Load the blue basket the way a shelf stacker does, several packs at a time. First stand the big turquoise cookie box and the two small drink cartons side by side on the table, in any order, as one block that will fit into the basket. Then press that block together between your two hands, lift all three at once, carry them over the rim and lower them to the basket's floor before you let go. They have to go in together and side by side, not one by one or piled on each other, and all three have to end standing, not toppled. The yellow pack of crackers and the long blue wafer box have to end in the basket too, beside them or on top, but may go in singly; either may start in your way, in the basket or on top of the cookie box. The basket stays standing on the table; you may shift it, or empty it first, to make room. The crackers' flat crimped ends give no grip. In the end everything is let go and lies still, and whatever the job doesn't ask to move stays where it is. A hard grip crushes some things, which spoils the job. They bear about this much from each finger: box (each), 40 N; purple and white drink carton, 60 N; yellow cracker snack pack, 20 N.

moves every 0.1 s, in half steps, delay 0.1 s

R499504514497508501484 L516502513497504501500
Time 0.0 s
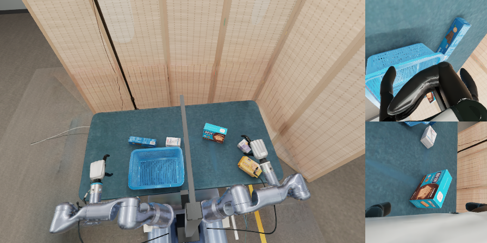C556 R588753379433560543481429568100e618702301 L386771355550571549480454587099e381699280

R497510529495516502484 L533506526495506502500
R493512538494520504493 L547506540493508502500
R495512541494522504500 L551506544492510499500
R493514540494524504500 L554506547492510499500
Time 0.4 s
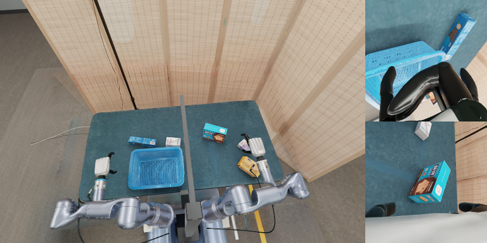C556 R588755385439561550491432572086e617703303 L394773362552574543485458590099e382699284

R494514543494524504500 L553508545491510501500
R492514542493522506500 L555508545491510501500
R493512540493522506500 L555508545491510501500
R493512538493522506500 L555506545491510501500
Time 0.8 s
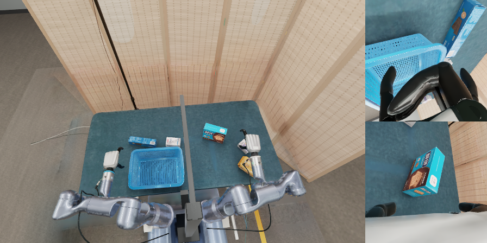C556 R587758394447563557504435576086e616706307 L405775370553577534492464593099e382697292

R493512538493522506500 L555506545491512501500
R492514538493520506500 L557508546491512501500
R490514537494520504500 L555508545491510501500
R490512537494520504500 L558508544492510499500
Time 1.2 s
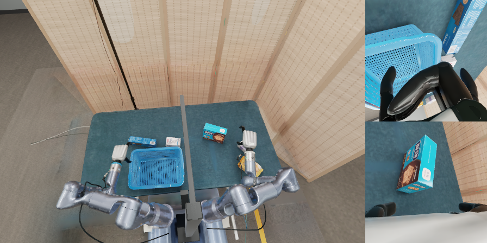C556 R587760401456565562517438577086e614711312 L415777379554580525500470595099e385696301

R488512536493518506500 L558508544491510501500
R486512535493518506500 L558506542491508501500
R486512535492518503500 L560506543491506501500
R482514534490516503500 L564506540491506501500
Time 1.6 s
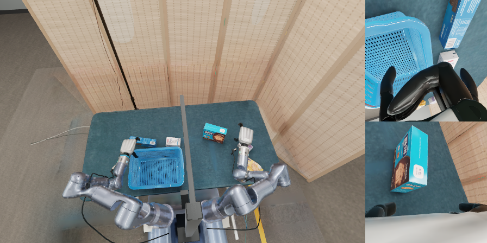C556 R584763409463568564528443577086e609716320 L426778388554582517505476597099e389696310

R483514532488514502500 L564506540491506501500
R477514530487512501500 L563506538491506501500
R476514529487510501500 L563504538491504501500
R470516527485508500500 L565504537491502501500
